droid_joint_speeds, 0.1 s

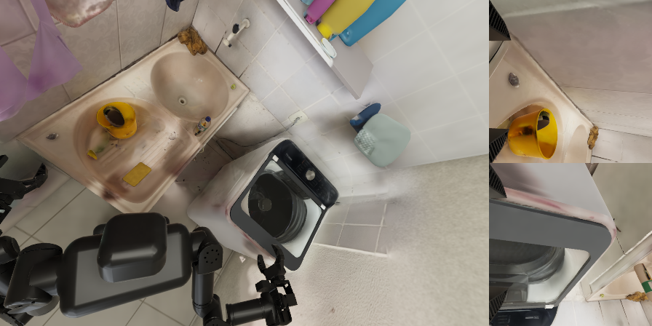R joints -118 -179 75 -96 -38 -58 99, -92 -559 175, 81 -9 -58, 53 -33 78, 94. L joints 24 9 48 -161 30 62 -35, 370 319 100, 92 -29 -25, -29 -96 4, 94. Camera 143 4 1044, 18 -49 -85, -11 -87 48

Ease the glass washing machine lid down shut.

done
